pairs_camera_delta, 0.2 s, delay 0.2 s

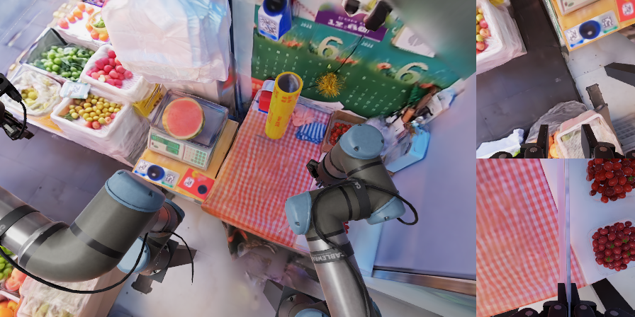R 253 76 814, 3 36 93, 75 61 -25, 4. L -644 -82 799, 0 33 94, 73 65 -23, 33. Camera 1126, 0 -34 -94

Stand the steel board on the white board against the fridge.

R: position x=+124 y=+28 z=-10 rotation rx=-1.4 ry=-1.0 rz=-10.3 grip=-4 | L: position x=+0 y=+0 z=+0 grip=+1
